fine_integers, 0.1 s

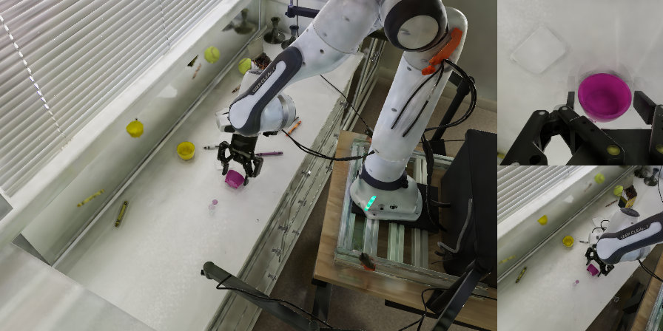R 422 116 30, 11 39 -92, -96 28 0, 74. Camera 196 800 1004, 16 -60 -78, -96 -27 1
42236,11600,2988,-16743,22324,3543,7361

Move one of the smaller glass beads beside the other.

42189,11534,4345,-16767,22322,3519,7367
